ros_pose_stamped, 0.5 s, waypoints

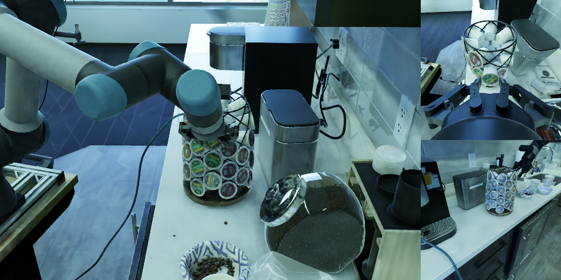R 631 94 227, -10 67 -74, 99 15 0, 44. Camera 889 -800 749, -25 84 -49, 96 28 0
pose: {position: {x: 0.6309, y: 0.0939, z: 0.2267}, orientation: {x: -0.609, y: -0.706, z: -0.236, w: 0.276}}
gripper: {position: 0.0444}

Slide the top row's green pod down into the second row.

pose: {position: {x: 0.6275, y: 0.1185, z: 0.2209}, orientation: {x: -0.608, y: -0.705, z: -0.237, w: 0.278}}
gripper: {position: 0.0602}
